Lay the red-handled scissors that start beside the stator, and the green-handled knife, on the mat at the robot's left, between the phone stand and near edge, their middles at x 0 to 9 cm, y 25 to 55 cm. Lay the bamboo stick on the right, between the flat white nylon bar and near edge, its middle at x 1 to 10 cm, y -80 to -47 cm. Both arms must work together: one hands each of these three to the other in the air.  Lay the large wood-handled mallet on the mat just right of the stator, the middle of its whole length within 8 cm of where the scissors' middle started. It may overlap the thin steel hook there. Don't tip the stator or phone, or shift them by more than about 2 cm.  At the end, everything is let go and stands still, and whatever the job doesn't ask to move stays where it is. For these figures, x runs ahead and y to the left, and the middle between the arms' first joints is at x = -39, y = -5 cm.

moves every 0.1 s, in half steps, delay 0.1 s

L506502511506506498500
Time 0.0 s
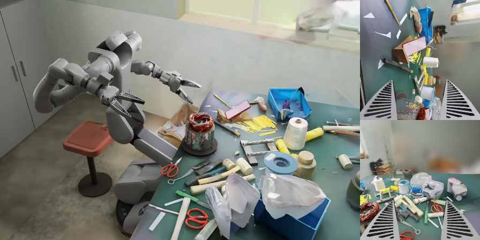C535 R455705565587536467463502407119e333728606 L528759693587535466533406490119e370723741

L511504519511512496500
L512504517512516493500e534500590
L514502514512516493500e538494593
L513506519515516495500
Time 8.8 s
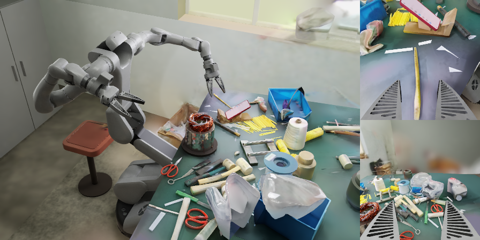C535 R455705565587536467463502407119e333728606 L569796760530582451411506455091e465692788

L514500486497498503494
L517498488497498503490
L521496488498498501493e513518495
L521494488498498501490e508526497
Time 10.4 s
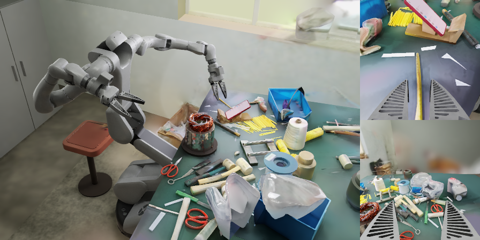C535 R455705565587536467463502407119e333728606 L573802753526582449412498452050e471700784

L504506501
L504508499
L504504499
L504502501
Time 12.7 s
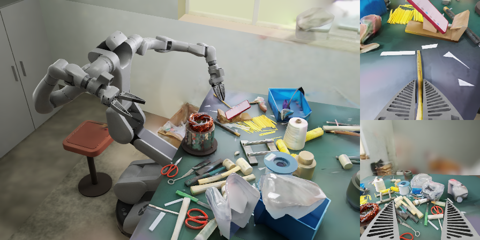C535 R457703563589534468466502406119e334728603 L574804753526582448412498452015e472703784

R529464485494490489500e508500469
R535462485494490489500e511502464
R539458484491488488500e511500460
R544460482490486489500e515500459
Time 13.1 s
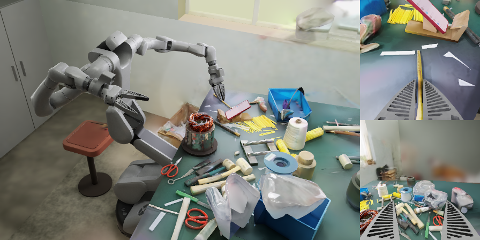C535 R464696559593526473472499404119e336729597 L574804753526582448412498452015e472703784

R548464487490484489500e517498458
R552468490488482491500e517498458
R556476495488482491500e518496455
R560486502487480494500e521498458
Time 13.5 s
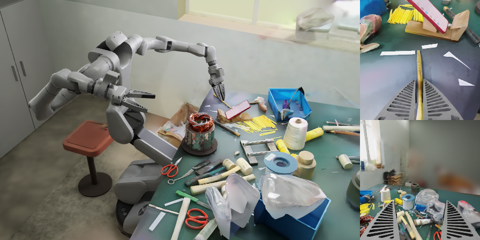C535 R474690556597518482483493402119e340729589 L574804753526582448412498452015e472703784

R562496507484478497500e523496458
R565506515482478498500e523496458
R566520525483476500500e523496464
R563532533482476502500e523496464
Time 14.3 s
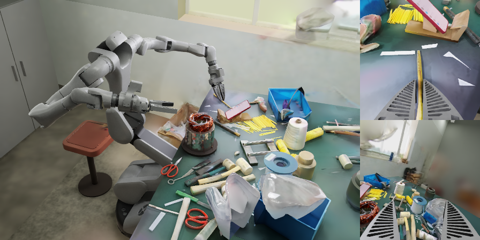C535 R499705566597522511518466408119e349729575 L574804753526582448412498452015e472703784

R532584561479474514500e517494477
R524586561479474514500e516494479
R517586558479474512500e513494483
R509584554481476511500e510494486
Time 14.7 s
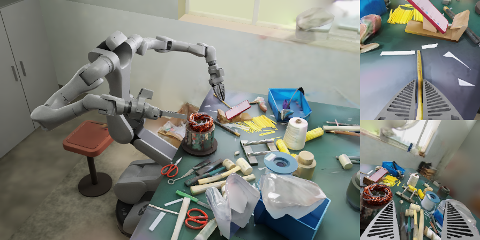C535 R505723578591534524538455419119e352728571 L574804753526582448412498452015e472703784

R501580551485478512500e510494488
R497570544487480511500e509496488
R495558534488484509500e507496491
R496542525492490507500e506496494
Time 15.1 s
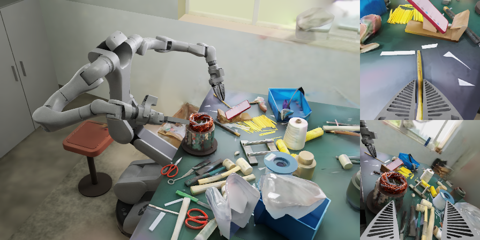C535 R504738587584544532552451431119e354727570 L574804753526582448412498452015e472703784

R497526514495494504500e502498495
R498512505e501498497
R499504503
hold
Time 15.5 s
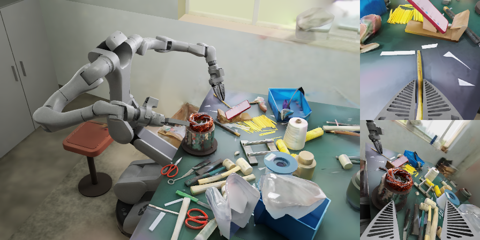C535 R504741588583546533555450433119e354727569 L574804753526582448412498452015e472703784

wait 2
L499494503
L497488503501500497490
L496484506
L491490503501500497490
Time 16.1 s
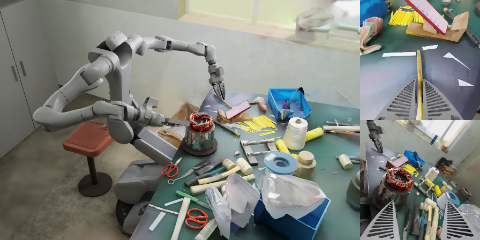C535 R504741588582546533555450433119e354727569 L574802753527582449412499452015e470702785

L495488504
L491492503502500499490
L495486504503500497490
L492488503
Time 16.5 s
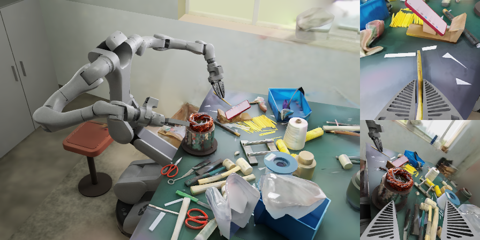C535 R504741588582546533555450433119e354727569 L574799754530581450412503452015e467700786

L487486505503500497490
L489476506502500495490e469502513
L483500506e479508507
L489496504502500499490
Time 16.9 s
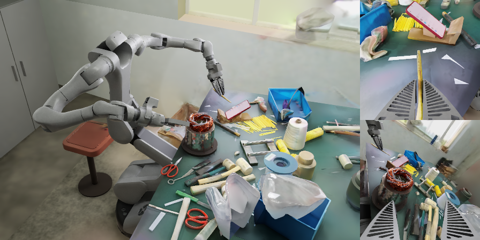C535 R504741588582546533555450433119e354727569 L572795755532581451412505452015e463699788

L493478505502500495490
L491488503
L487496505502500499490
L492480507503500497490
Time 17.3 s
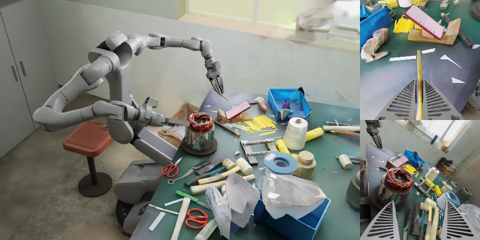C535 R504741588582546533555450433119e354727569 L571791756534581452413509452015e459700790

L493488505
L489492504501500497490
L492480507502500495490
L491490503
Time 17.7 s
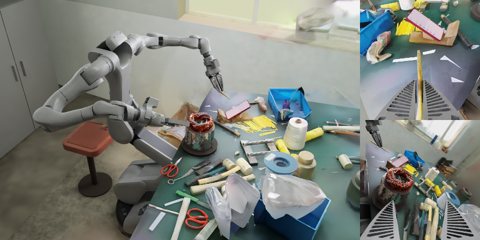C535 R504741588582546533555450433119e354727569 L571787757537581453413512453015e455699791

L489492498501502497490e487486505
L490480495502502495490e481484507
L485480488502506495490
L485480488501504496490
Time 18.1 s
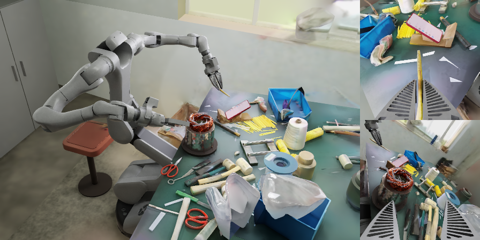C535 R504741588582546533555450433119e354727569 L569783756538580454412516454015e451698792

L486478490502504495490
L486478490502504495490
L486480490502504495490
L487482494501504496490e483482506
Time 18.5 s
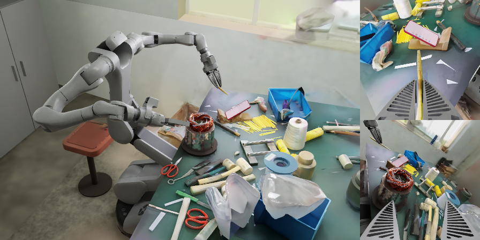C535 R504741588582546533555450433119e354727569 L567778754541579454412520457015e447698793

L487486488501506496490e489478504
L486492478501508497490
L487486471499508496490
L490482472499508496490
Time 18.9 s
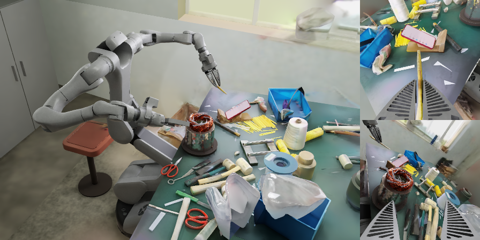C535 R504741588582546533555450433119e354727569 L565775751541578453411523461015e444696794

L490484472499508496490
L490484472499508496490
L489482474498508494490e491482503
L489482474498508494490e491480503
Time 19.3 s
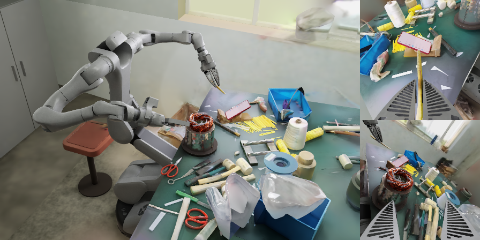C535 R504741588582546533555450433119e354727569 L563771746541576450410525465015e443695795

L488498483500506500490
L493492481499506498490
L492484473499508496490
L489482470499508496490
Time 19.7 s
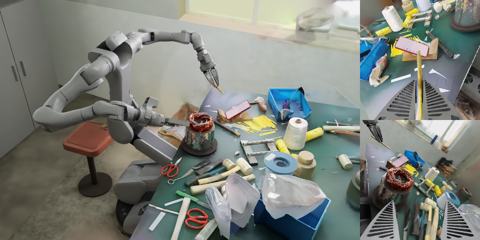C535 R504741588582546533555450433119e354727569 L561770742540576448409526469015e442694795

L488482472499508496490
L488484472498508494490
L491484474498508494490e494484502
L491482476501508496490e496480501
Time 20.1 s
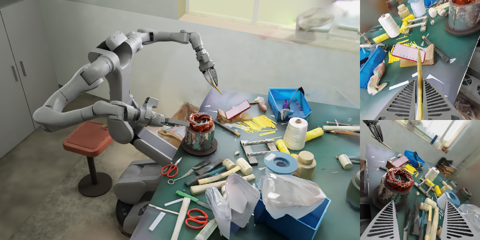C535 R504741588582546533555450433119e354727569 L559767738540574446408529473015e440693795

L485488471501510497490
L493490479499506498490
L493490481499506496490
L491486476499508496490
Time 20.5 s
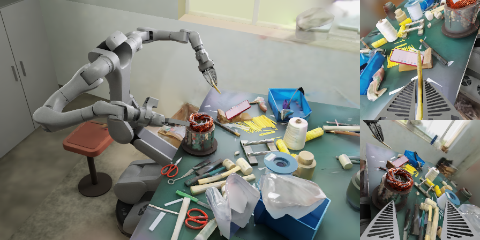C535 R504741588582546533555450433119e354727569 L557766734538574444408531477015e440692795

L490482472499508496490
L490482472499508496490
L490484472499508496490e498486501
L490484472498508494490e498484501
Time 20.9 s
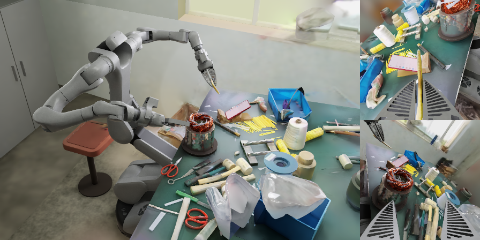C535 R504741588582546533555450433119e354727569 L556762729538572442408533481015e439691795

L487486471499510496490
L487484471499510496490
L494488479499506498490
L494488479499506498490
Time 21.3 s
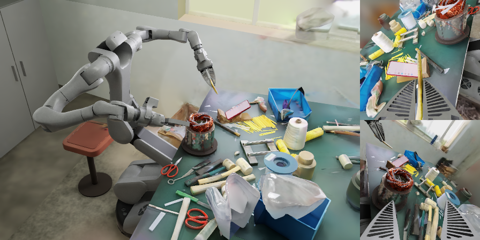C535 R504741588582546533555450433119e354727569 L554761725536572440407535486015e439690796

L492486473499506496490
L491484469499508496490
L491482469499508496490
L491480469499508496490
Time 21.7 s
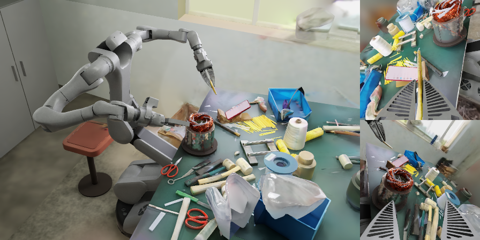C535 R504741588582546533555450433119e354727569 L552759720535571439408537490015e439690796

L490480467499510496490
L490480467498510494490
L492480467498510494490
L496484478499506496490e504484501
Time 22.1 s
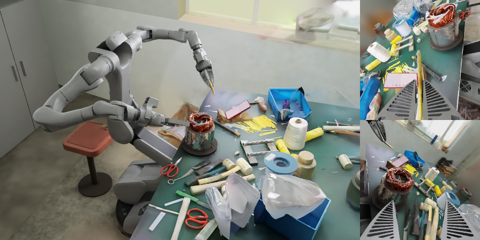C535 R504741588582546533555450433119e354727569 L550756715533570437408539495014e440689795

L496486478499506496490e506482500
L490492472499508498490
L490486467499508498490
L492482467499508496490
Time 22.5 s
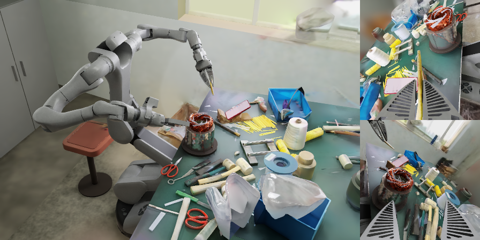C535 R504741588582546533555450433119e354727569 L550754711532569436409541499014e441687795

L493484469499508496490
L493482469499508496490
L492480467499510496490
L494480466499510496490
